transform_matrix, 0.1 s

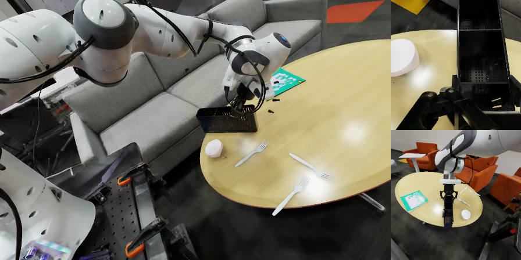R 606 253 107, -43 48 -77, 71 70 4, 62. Camera 321 -388 618, 13 79 -60, 85 -40 -33
matrix: -0.559 0.710 -0.428 0.606 0.528 0.703 0.477 0.253 0.639 0.041 -0.768 0.107; gripper: 0.062

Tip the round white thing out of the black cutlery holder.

matrix: -0.543 0.705 -0.457 0.606 0.541 0.710 0.452 0.252 0.643 -0.002 -0.766 0.102; gripper: 0.022
